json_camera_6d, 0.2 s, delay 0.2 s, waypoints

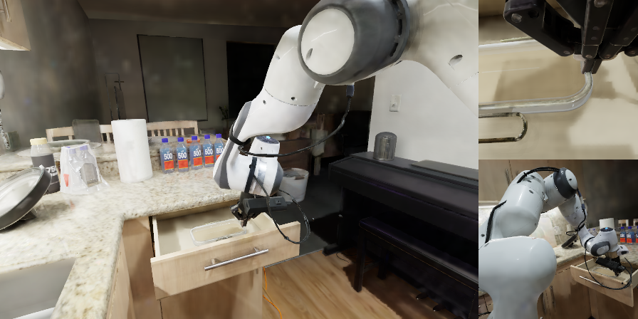R 16 230 839, -19 84 51, 93 -1 36, 3. Camera 356, -3 -97 -25
{"arm": {"position": [0.016, 0.230, 0.839], "rotation": [-0.310, -0.546, 0.778, 0.931, -0.009, 0.365], "gripper": 0.003}}

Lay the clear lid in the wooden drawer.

{"arm": {"position": [0.015, 0.249, 0.853], "rotation": [-0.312, -0.561, 0.767, 0.930, -0.015, 0.368], "gripper": 0.000}}
